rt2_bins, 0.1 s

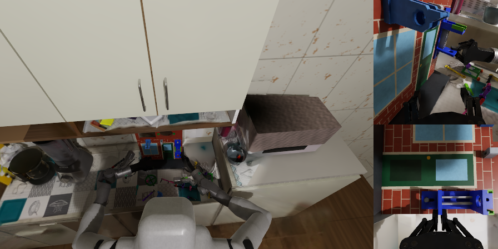R 556 -25 142, 83 55 0, 0 0 100, 6. L 512 160 137, 46 -87 -17, -83 -49 27, 72. Camera -78 -32 1231, 63 -2 -77, -1 -100 2

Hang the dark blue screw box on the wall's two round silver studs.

0 128 128 127 128 128 128 255 128 128 128 128 128 128 0
